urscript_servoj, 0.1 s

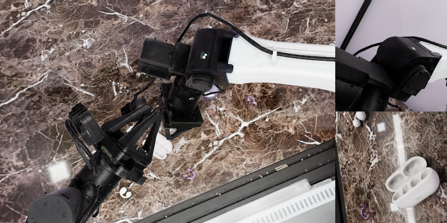R joints 60 133 116 -63 -33 -17, 202 56 100, -37 44 -82, 88 -14 -46, 26. L joints -51 66 26 47 10 -34, 211 84 290, 47 -88 12, -77 -34 54, 24. Camera 124 88 753, 17 -7 -98, -38 -93 0
servoj([1.0402, 2.3172, 2.0255, -1.1066, -0.5777, -0.3052]) # right
rq_move(186) # right
servoj([-0.8971, 1.1556, 0.4568, 0.8278, 0.1817, -0.5994]) # left
rq_move(190) # left

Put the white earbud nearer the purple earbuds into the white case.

servoj([0.9359, 2.2635, 2.0168, -1.0694, -0.7312, -0.1260]) # right
rq_move(197) # right
servoj([-1.0214, 1.3179, 0.4643, 1.0164, -0.2261, -0.5553]) # left
rq_move(192) # left
